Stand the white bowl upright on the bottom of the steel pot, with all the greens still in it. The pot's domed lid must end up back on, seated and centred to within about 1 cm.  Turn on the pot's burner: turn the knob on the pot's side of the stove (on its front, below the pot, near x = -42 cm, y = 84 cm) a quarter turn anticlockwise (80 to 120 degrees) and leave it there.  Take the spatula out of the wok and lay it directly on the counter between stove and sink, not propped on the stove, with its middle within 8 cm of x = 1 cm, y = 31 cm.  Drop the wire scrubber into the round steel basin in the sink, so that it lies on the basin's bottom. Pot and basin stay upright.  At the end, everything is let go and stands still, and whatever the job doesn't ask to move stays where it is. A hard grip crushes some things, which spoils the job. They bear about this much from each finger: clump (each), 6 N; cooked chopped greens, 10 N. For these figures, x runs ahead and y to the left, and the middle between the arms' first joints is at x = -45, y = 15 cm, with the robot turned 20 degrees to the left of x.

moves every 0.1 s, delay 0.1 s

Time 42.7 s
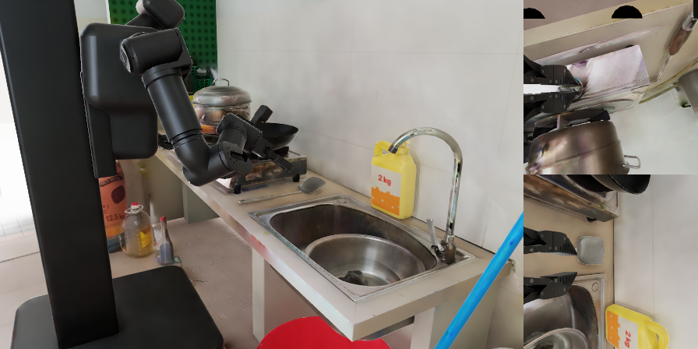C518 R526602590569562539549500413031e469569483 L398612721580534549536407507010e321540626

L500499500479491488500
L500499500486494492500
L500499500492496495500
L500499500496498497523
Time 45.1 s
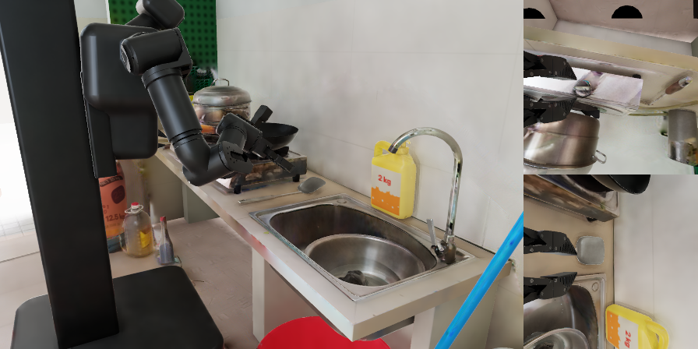C518 R526602590569562539549500413031e469569483 L384606713580535549520408532031e316533618

hold
hold
hold
hold
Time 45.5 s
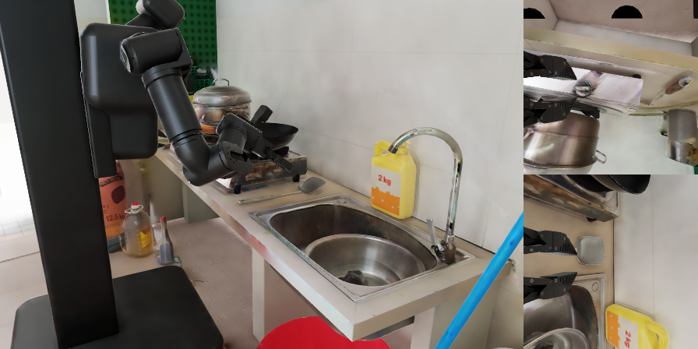C518 R526602590569562539549500413031e469569483 L384606713580535549520408532031e316533618

done
